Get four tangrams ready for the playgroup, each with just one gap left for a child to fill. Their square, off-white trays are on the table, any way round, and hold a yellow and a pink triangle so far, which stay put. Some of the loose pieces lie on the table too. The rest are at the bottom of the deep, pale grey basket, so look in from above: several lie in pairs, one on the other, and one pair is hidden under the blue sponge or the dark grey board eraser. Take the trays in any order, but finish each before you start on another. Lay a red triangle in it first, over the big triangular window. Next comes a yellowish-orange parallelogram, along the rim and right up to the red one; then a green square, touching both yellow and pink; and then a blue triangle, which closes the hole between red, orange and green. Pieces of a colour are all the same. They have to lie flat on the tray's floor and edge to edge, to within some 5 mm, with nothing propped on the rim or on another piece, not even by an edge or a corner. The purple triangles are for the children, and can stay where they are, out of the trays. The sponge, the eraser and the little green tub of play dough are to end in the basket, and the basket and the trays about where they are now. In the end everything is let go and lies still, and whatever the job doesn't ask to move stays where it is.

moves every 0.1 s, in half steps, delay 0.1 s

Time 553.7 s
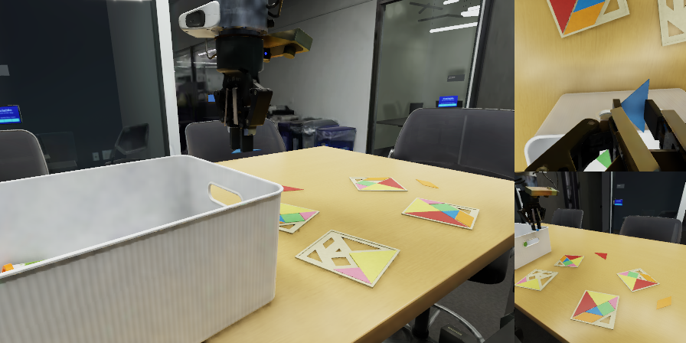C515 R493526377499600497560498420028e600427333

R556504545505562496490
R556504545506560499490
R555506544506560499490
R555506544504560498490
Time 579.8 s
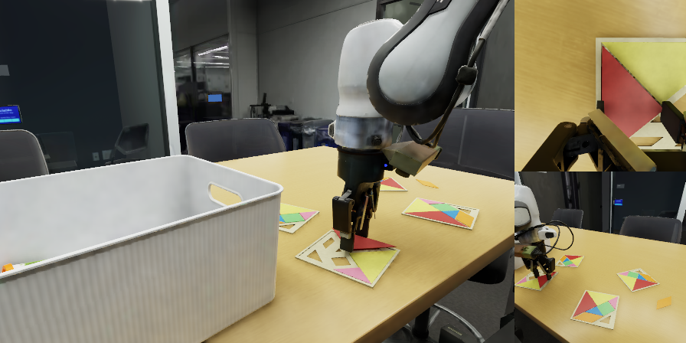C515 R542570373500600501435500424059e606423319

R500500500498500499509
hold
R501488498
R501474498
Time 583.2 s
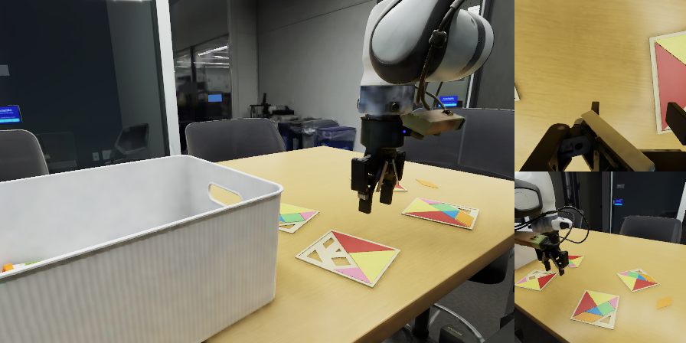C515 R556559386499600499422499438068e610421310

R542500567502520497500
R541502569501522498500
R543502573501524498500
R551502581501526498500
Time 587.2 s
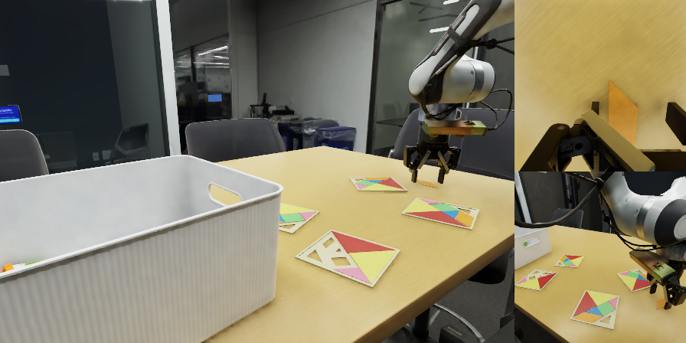C515 R621570461499600500401499512068e628440361

R513506520
R511502516
R509500514
R508498513
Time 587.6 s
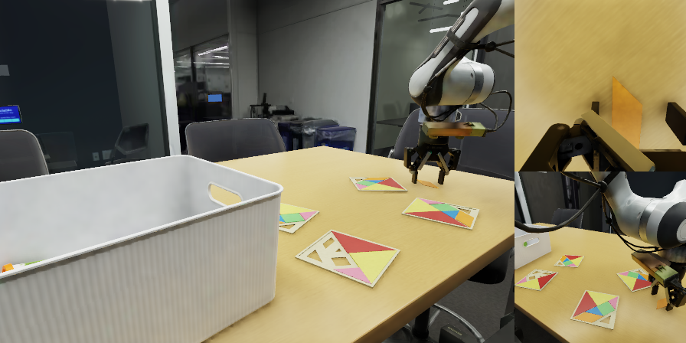C515 R622571462498600500401499513068e628441362

R508498513
R506500512
R502502507
R499502504
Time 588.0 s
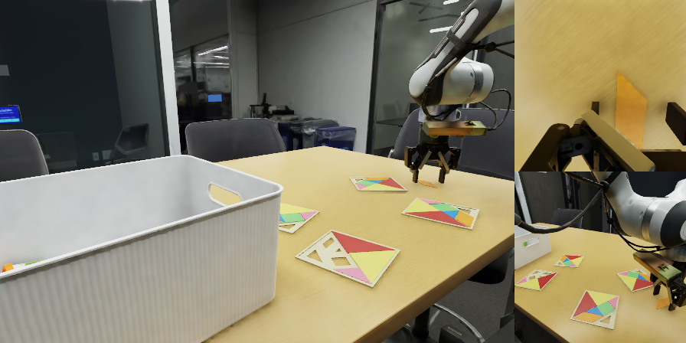C515 R623571463500600500401500511068e629441363

R496502502
R494500501
R496498499
R497498498
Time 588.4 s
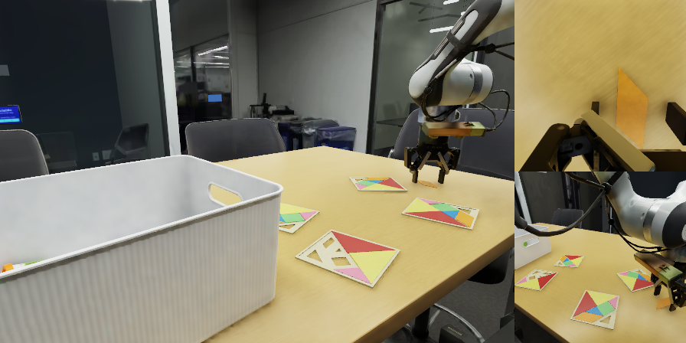C515 R623571464500600500401500511068e629442363

hold
hold
hold
hold
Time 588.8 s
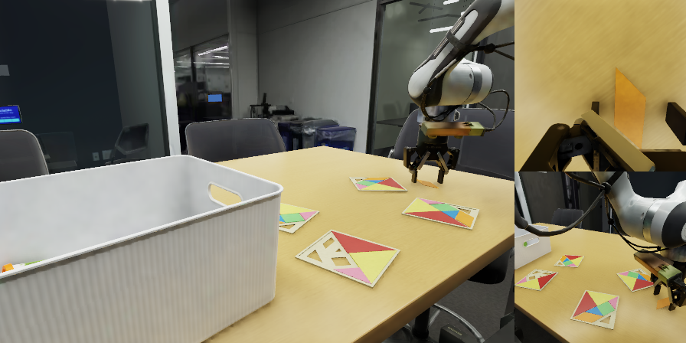C515 R622571464500600500401500512068e629442363

hold
R501498498500500500460
R500498497500500500460
R500498497500500500460
R500498497500500500460
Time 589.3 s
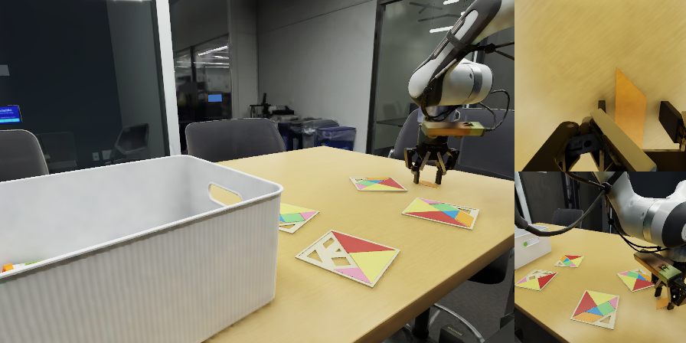C515 R623571464500600500401500512052e629442363

R500498497500500500460
R500500497500500500462
R498500496500500500471
R498500496500500500472
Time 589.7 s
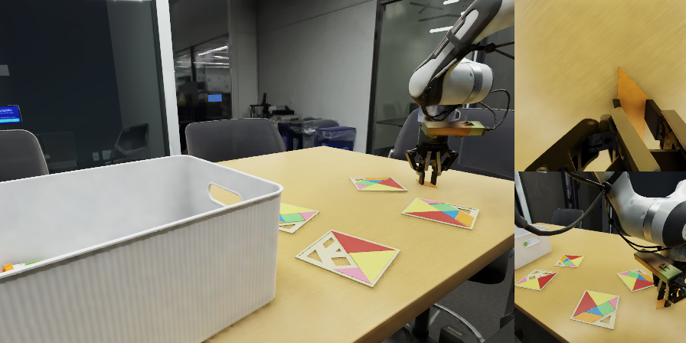C515 R623571464500600500401500512029e629442363

R500500497500500500472
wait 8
R486482485
R473464472
R452456454500506500490
R438452443502510501490
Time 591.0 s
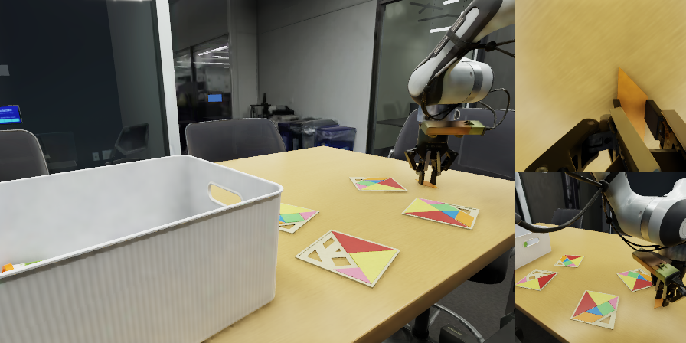C515 R621570462500600499401500512029e628440362

R429452431502512501490
R445464446502510501490
R445470446502510501490
R443476446502512504490
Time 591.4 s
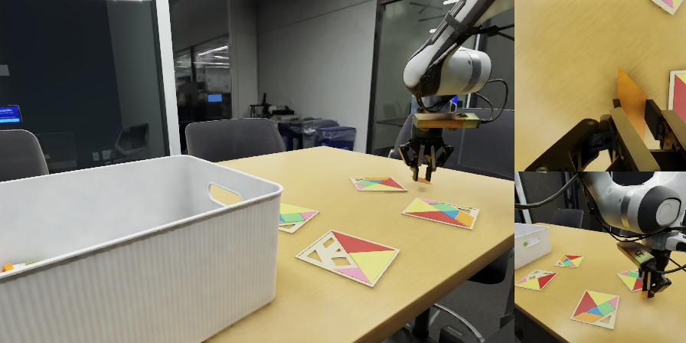C515 R613565454500600499401501516029e625435355

R432478441504514505490
R445480456505512504490
R443480456505512504490
R439480454506514505490
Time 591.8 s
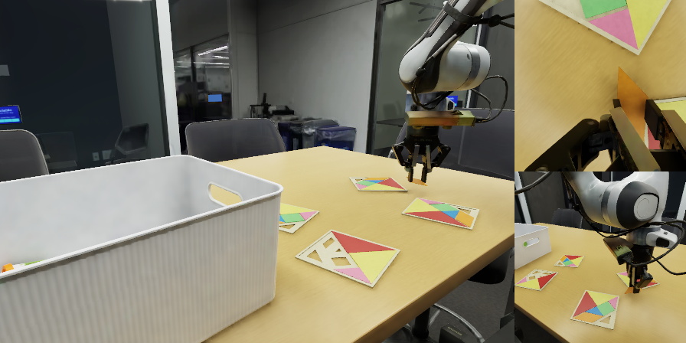C515 R605563445500600498402501522029e623431350

R430480447506514505490
R443482459506512505490
R441482455506512505490
R439482454506514505490
